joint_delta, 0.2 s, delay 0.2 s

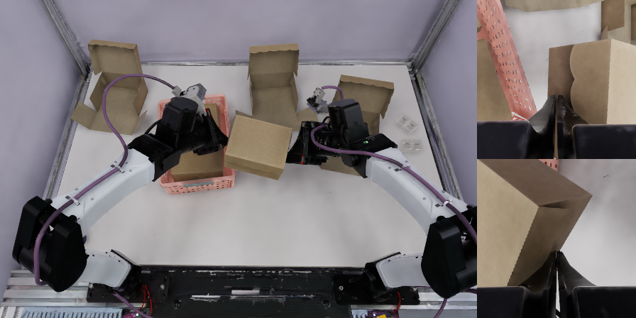R joints 21 77 55 -21 -27 25, 291 -94 164, 43 66 -62, 30 -75 -59, 2. L joints -31 79 57 -13 5 -37, 328 68 186, 66 -50 -56, -16 -82 55, 1. Camera -175 11 956, 50 2 -87, 1 -100 -2

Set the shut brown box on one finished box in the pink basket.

R555630635563568560501 L624563564463690606502
